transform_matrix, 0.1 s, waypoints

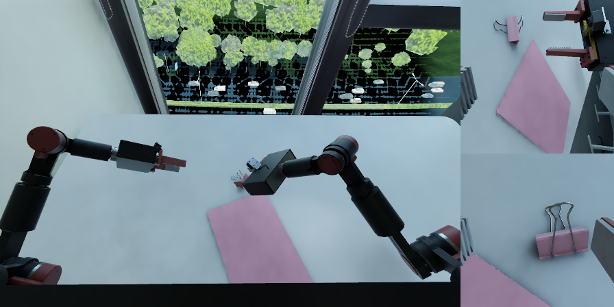R 479 -51 88, 36 55 -75, 79 -61 -7, 67. L 473 150 155, 7 -90 -43, -34 -43 84, 70. Base. Head 0 52. Camera 109 3 684, 61 -1 -79, -1 -100 1
right matrix: 0.498 0.789 0.358 0.479 0.568 -0.610 0.553 -0.051 0.655 -0.072 -0.752 0.088; gripper: 0.067
left matrix: 0.937 -0.341 0.072 0.473 -0.088 -0.431 -0.898 0.150 0.337 0.836 -0.434 0.155; gripper: 0.070
base: 0.000 0.000 0.000
head: 0.000 0.907

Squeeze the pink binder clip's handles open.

right matrix: 0.388 0.867 0.313 0.492 0.662 -0.498 0.560 -0.082 0.642 -0.010 -0.767 0.087; gripper: 0.070
left matrix: 0.938 -0.340 0.071 0.472 -0.088 -0.432 -0.898 0.150 0.336 0.836 -0.435 0.155
head: 0.000 0.894
